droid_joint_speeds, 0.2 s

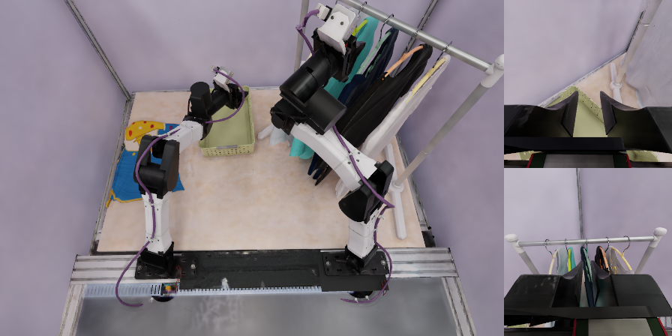R joints 43 110 121 87 74 -97, 357 -215 547, 63 -73 26, -75 -66 -2, 18. L joints -16 127 90 35 26 0, 593 54 182, 74 -68 -2, -68 -74 1, 46. Camera -145 0 937, 47 2 -88, -2 -100 -3

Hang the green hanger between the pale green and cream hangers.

[0.01, 0.00, 0.00, -0.02, 0.01, 0.02, 0.80, 0.00, 0.00, 0.00, 0.00, 0.00, 0.00, 0.50]
